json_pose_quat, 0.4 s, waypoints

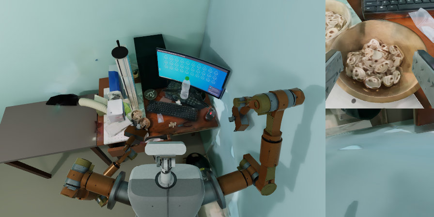R 372 -448 316, 4 0 -100, 100 -1 4, 84. L 482 186 92, 83 -27 -49, -32 -95 -1, 46. Camera -165 -5 1384, 53 2 -85, -1 -100 -2
{"right": {"position": [0.372, -0.448, 0.316], "rotation": [0.015, 0.710, 0.704, 0.015], "gripper": 0.084}, "left": {"position": [0.482, 0.186, 0.092], "rotation": [0.076, 0.852, -0.145, 0.498], "gripper": 0.046}}

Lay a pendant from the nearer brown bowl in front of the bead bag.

{"right": {"position": [0.371, -0.446, 0.315]}, "left": {"position": [0.516, 0.177, 0.078], "rotation": [0.068, 0.855, -0.130, 0.498], "gripper": 0.031}}
